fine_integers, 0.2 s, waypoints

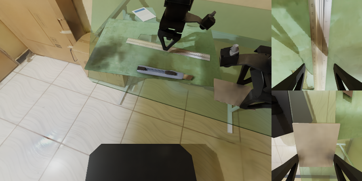R 353 -229 62, -1 0 -100, 95 -30 0, 65. L 574 -84 31, 2 -1 -100, -95 32 -2, 54. Base. Camera 218 26 312, 50 0 -87, 0 -100 0
35342,-22873,6246,-25305,-18572,68,6451,57351,-8436,3050,-18227,25458,-254,5350,0,0,0

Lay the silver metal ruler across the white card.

35344,-22874,6244,-25306,-18570,69,5437,57315,-8439,2433,-18229,25482,-219,5448,0,0,5
